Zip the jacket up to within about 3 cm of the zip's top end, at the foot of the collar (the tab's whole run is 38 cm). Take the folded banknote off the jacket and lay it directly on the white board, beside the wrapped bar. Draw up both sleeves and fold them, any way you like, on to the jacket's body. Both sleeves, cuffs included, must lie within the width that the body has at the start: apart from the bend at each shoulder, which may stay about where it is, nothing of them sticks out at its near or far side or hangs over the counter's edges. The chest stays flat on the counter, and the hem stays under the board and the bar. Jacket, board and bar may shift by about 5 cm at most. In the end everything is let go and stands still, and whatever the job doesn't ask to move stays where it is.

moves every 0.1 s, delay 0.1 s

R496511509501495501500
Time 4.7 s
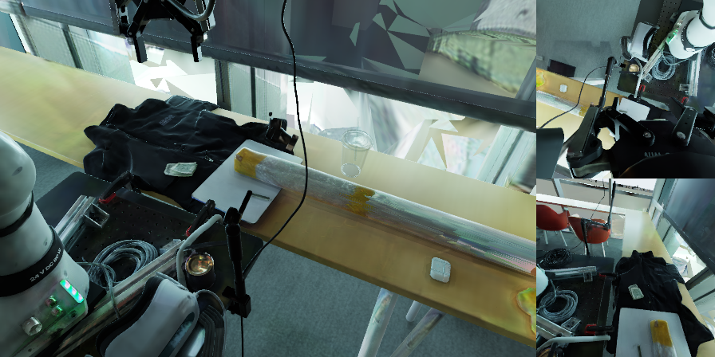C542 R460568390506597476402510515089e380502315

R493522519501489502500
R490531527502485502500
R488536532503483503500
R487538534503482503500
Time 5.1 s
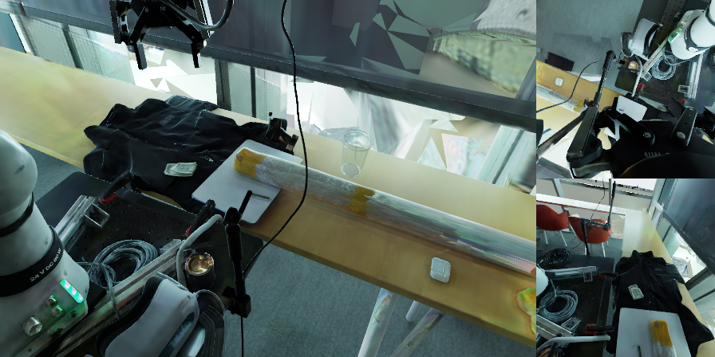C542 R458574395507597477400508504089e382502315

R488536533503482503500
R488536533504482504500
R488537533504481504500
R488536532504482504500
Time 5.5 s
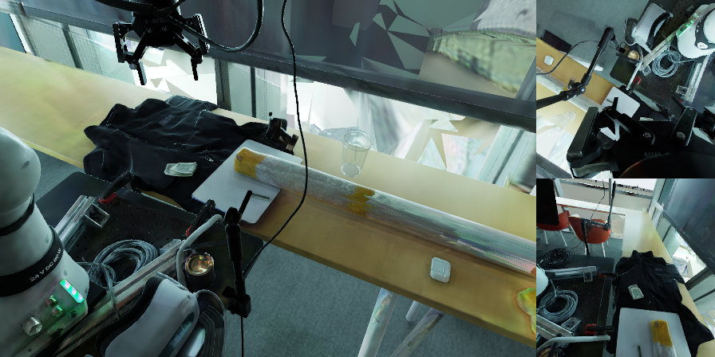C542 R455584403508597479401506489089e385500317

R488537533504482504500
R487537534504482505500
R488536533504482505500
R488536533504482505500
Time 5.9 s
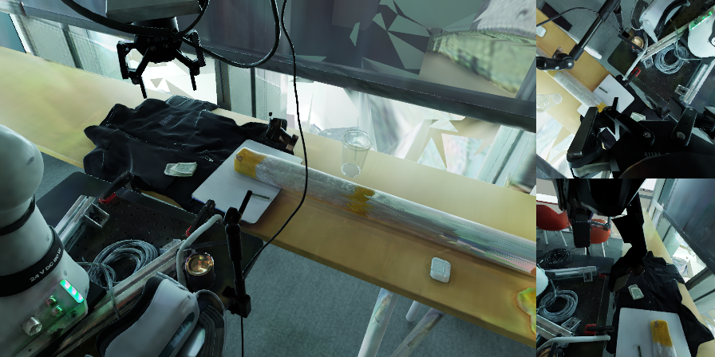C542 R451596413509598483405504469089e390498322

R488537533504482505500
R488536533504482505500
R488537533503482505500
R488537534503482504500
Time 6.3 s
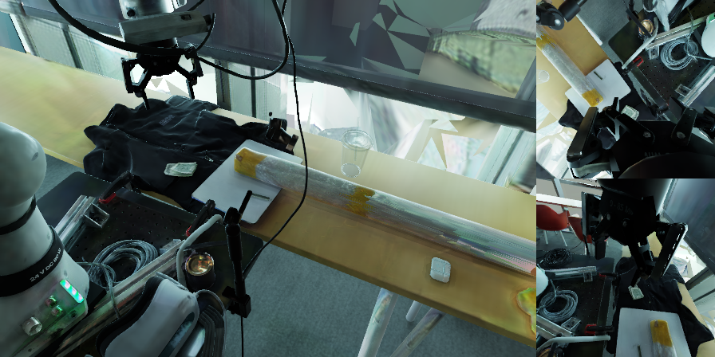C542 R448606421508599487412501453089e394496329

R489537533503482504500
R489537534503482504500
R489538534503482505500
R489537533503483505500
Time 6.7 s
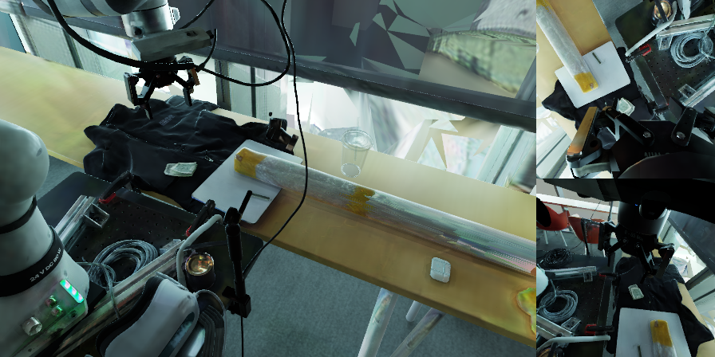C542 R444617430507599491422500437089e398495339

R490537534503483504500
R490537535503482504500
R491535535503482504500
R492535537503482504500
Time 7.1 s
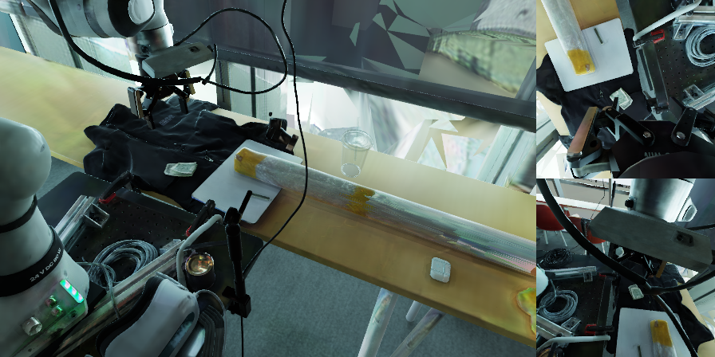C542 R440628438505600494434499425089e401495351

R494535537503483503500
R495534536503484503500
R498526528502488502500
R499522525502489501500
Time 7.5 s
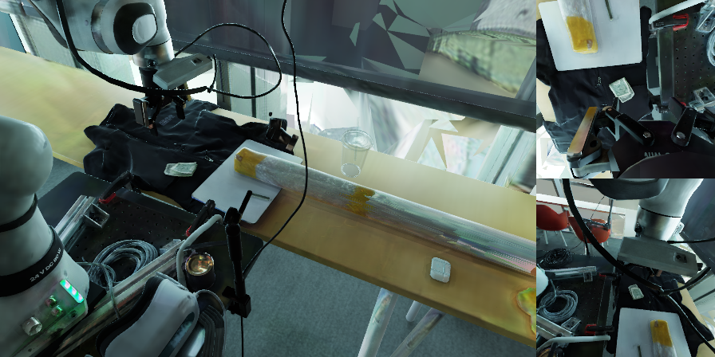C542 R437637446502600497446498416089e403496362

R499518523502490501500
R498515522502491501500
R497513520502492501500
R497511519502493501500
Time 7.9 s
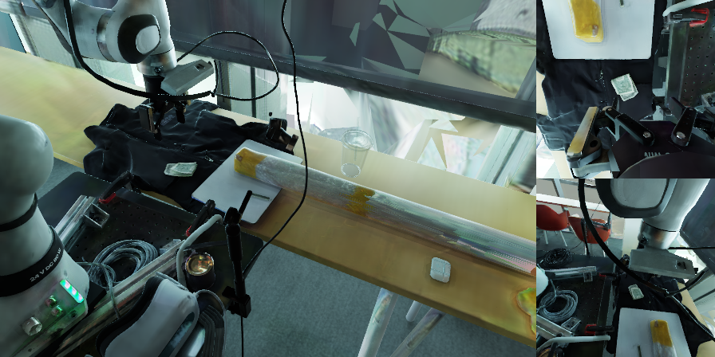C542 R436643450501600497455498411089e403498371

R497510517502494501500
R497508516502495501500
R497508515502496501500
R498507515503496501500
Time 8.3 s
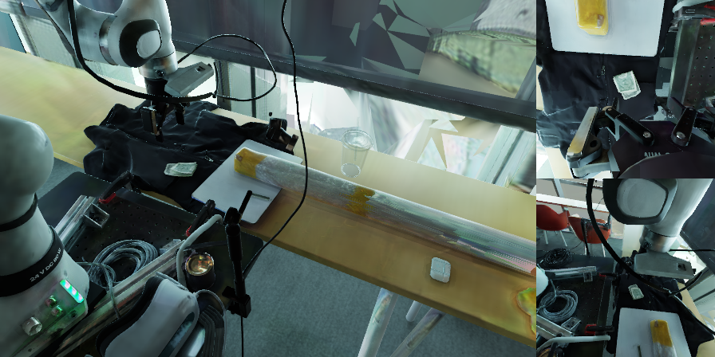C542 R435645453500600497459498409089e403500375

R498507514503496501500
R499504512502497500500
R500502509
R500500508
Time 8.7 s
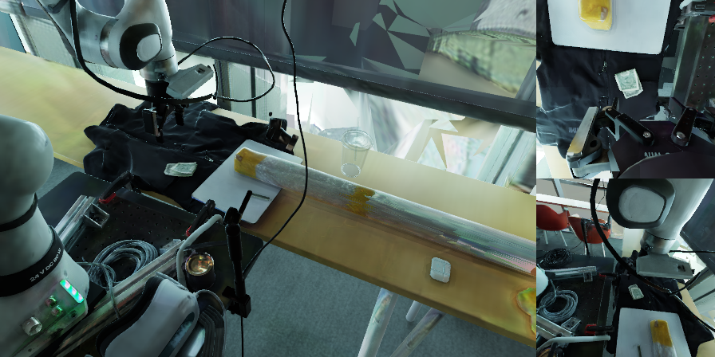C542 R435647454500600498461498408089e403500378

R500500508
R500499507
R500499507
R500500506
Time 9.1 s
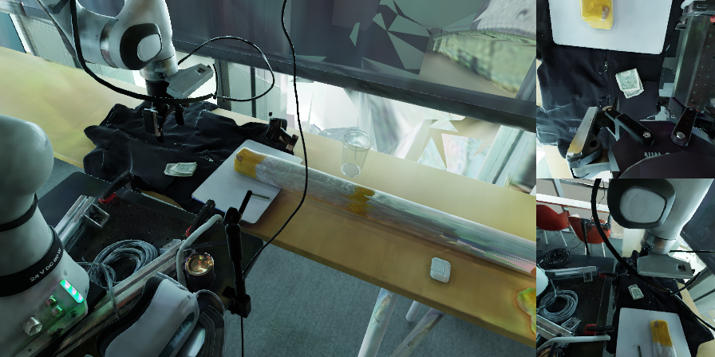C542 R435647455500600499462499408089e403501378

R500500504
R500501502
hold
hold
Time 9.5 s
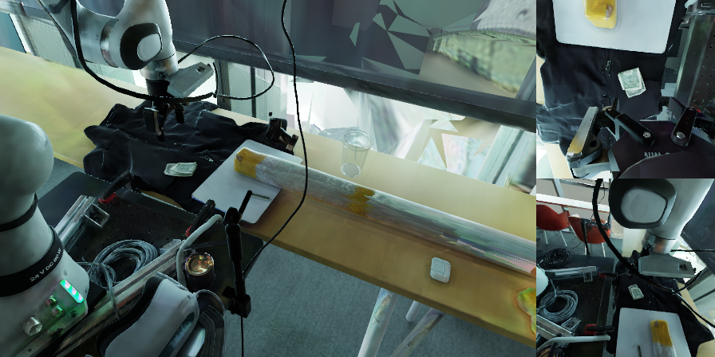C542 R435647456500600499462500407089e403501379

hold
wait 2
R501514502497496501500
R503528504494492502500
R505540506491489503500
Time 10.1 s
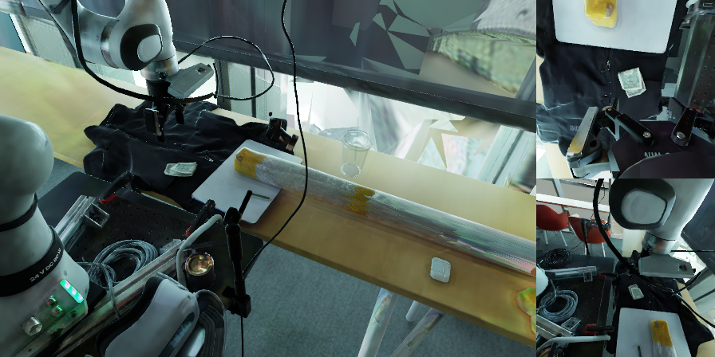C542 R435649456500600499464499407089e403502381

R508549507488487503493
R509553508487487503493
R510552509487487503494
R509548507488489503500
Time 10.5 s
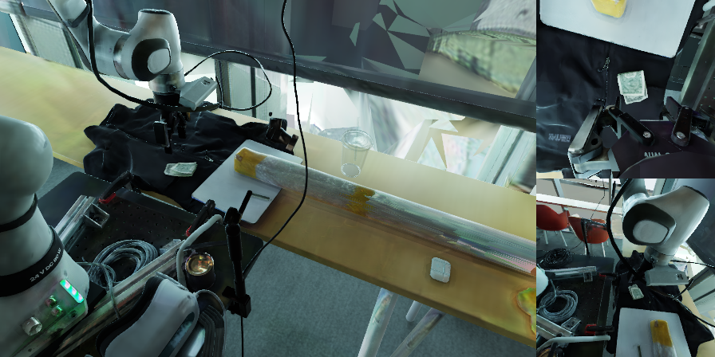C542 R436663458498599489478489403081e405510394

R508542505489490503500
R508535503491492502500
R507527502492493502500
R506516500494495501500
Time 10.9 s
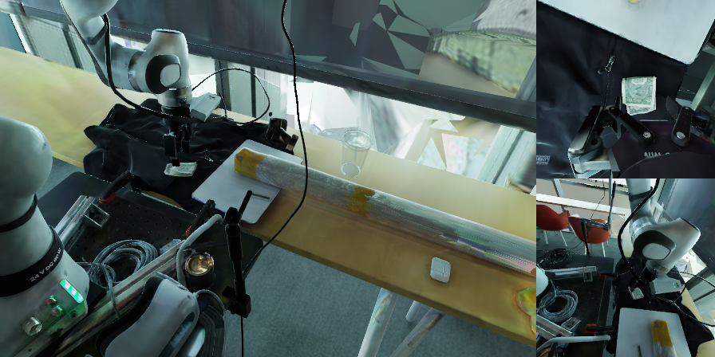C542 R437675460497598481487481403081e407519404

R506512498496497501500
R505509496497498500500
R505508495497499500500
R505508495
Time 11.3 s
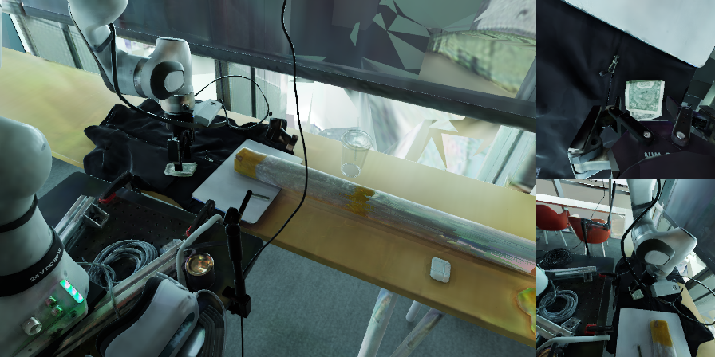C542 R437679460497598479488479403081e408523408

R505508495
R505508495
R505509496
R505506497
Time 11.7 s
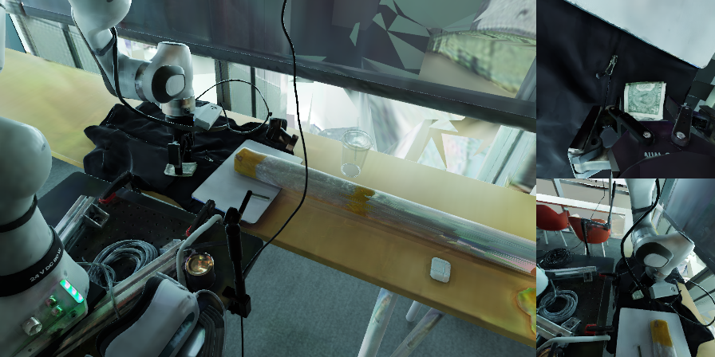C542 R437682459497597478488477403081e408524409

R505504498
R505501499
R505500499
R505500498
R505500498
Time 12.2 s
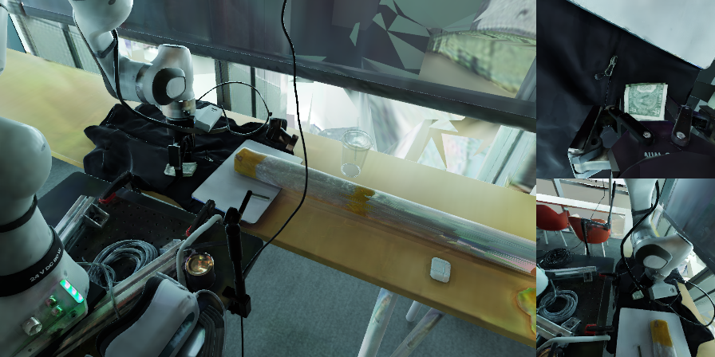C542 R437683459497597477489477403082e409525410

R504500498
R503500498
R501500498
hold
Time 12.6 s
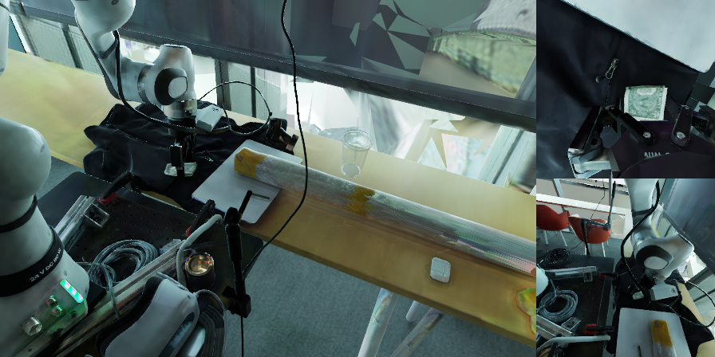C542 R438683459497597477490477403082e410525409

R499500499500500500460
R499500499500501500460
R499500498500501500460
R499502494499501500460
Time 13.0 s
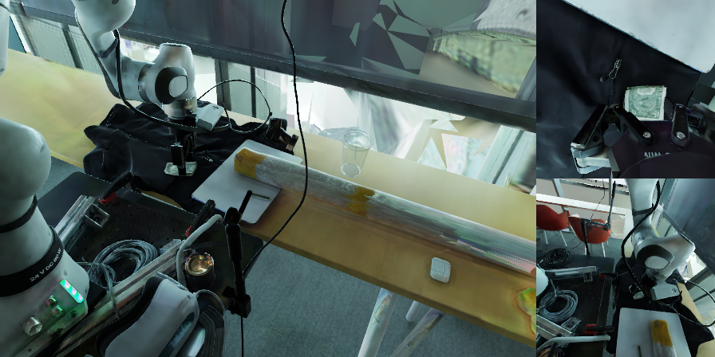C542 R438682461498598478490478403067e410525409

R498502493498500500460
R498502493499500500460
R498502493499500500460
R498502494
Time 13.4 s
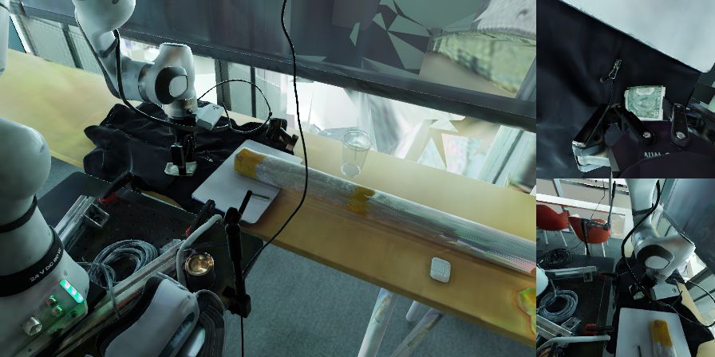C542 R438682460498598478489478403066e410524408

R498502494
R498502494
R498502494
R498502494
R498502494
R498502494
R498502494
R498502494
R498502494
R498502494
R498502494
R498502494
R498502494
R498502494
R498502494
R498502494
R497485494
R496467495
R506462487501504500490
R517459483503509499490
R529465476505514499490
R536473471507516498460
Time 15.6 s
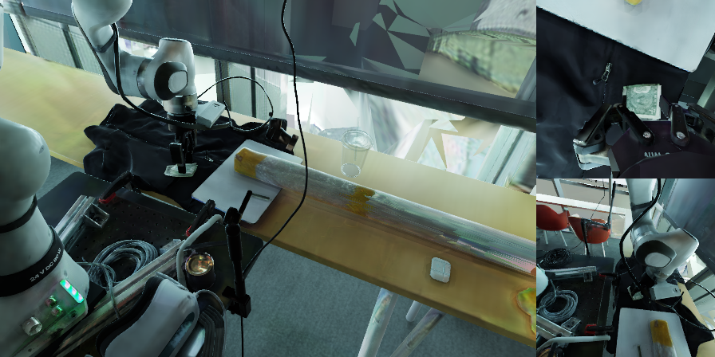C542 R442676456497598478483478404052e411520405

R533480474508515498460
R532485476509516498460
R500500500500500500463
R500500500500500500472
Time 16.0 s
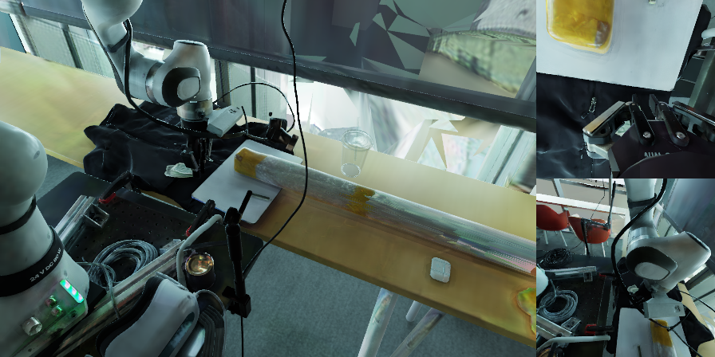C542 R451675447496598482470482406023e415517400

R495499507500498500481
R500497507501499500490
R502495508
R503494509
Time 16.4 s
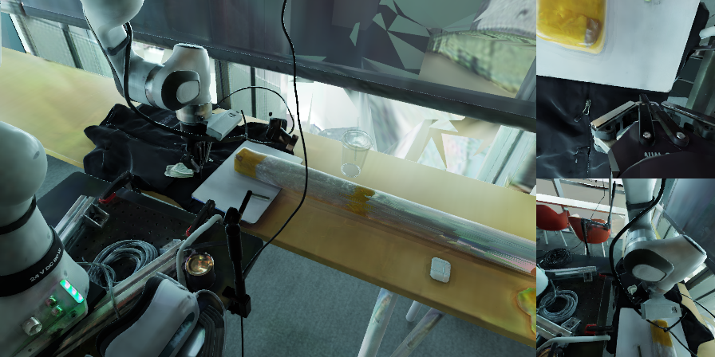C542 R450676446496598481471480406000e415517401

R503494509
R498482513501500499525
R493471518501500499525
R487468522500497500540
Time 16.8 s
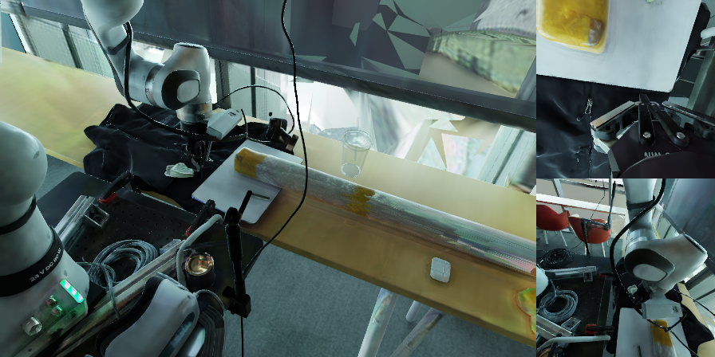C542 R450675447496598482471481406006e415517400

R482468524499495501536
R482476524498493501540
R484483522498492500540
R486489519498492500531
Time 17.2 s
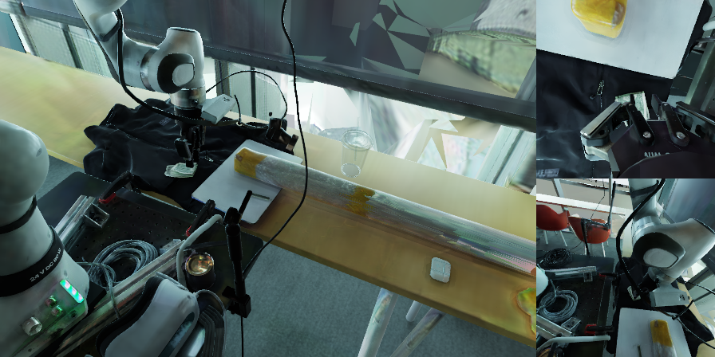C542 R445669455496598481477481404045e411515399

R490493513498495500523
R492495511498496500535
R494496511498496500527
R494497511498496500518
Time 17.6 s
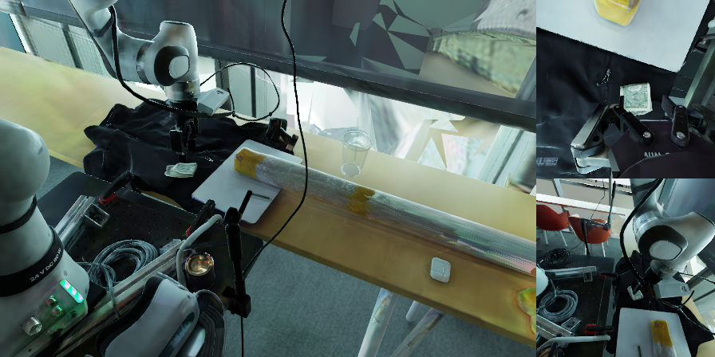C542 R442667458497598480482480404079e410515400

R494498512498496500510
R494499512498496501500
R494499512498495501500
R495499511498495500500
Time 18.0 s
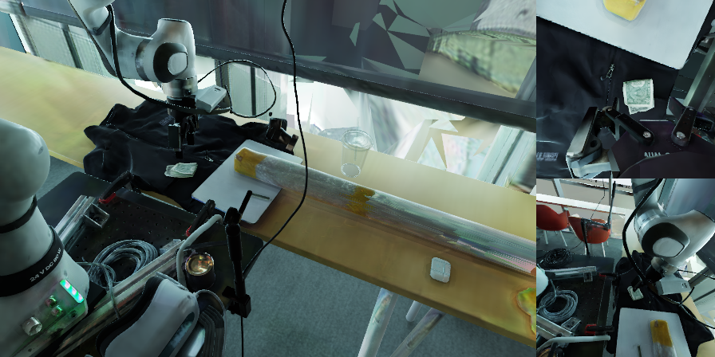C542 R440667460497598480484479403089e410516400

R497499508498496500500
R498499506499497500500
R499499504
R500498504
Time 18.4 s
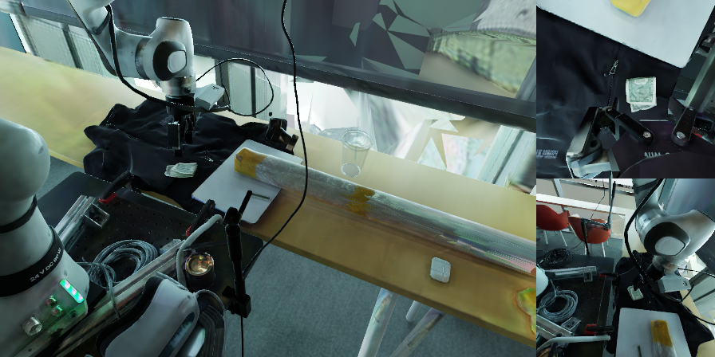C542 R439667462497598479486479403089e409516401

R500498504
R500498504
R499499503
R499500502
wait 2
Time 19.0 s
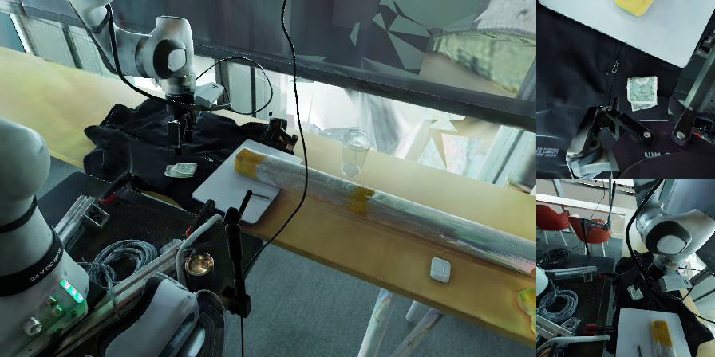C542 R439667463497598479488479403089e409516401

hold
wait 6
R501507497
R501514494499499500500
R501522492499498500495
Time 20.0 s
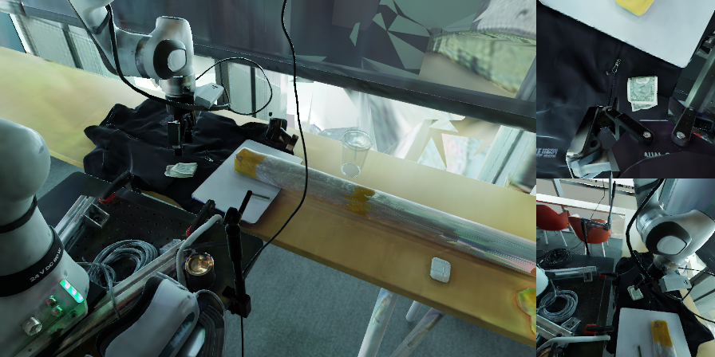C542 R439668462497597478488478403089e409517402

R501527491500498500495
R501521495
R501520496
R501518497502499500500
